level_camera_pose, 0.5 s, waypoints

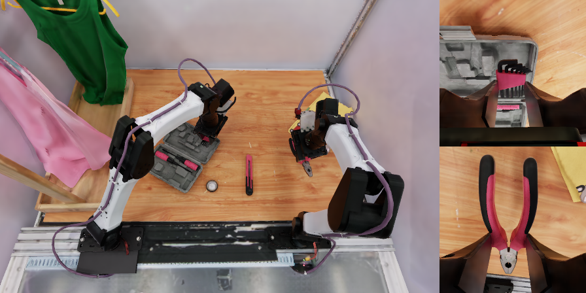R 310 766 365, -5 96 27, 97 -1 23, 44. L -32 776 442, 8 98 16, 88 1 -48, 35. Camera 844, 1 88 47, 100 -2 0
R578691341495596527597499523044 L492694361508598516588501452035

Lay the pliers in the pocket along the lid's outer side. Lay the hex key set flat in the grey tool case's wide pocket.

R578691342495596527597499523030 L492698362509598515587500451021
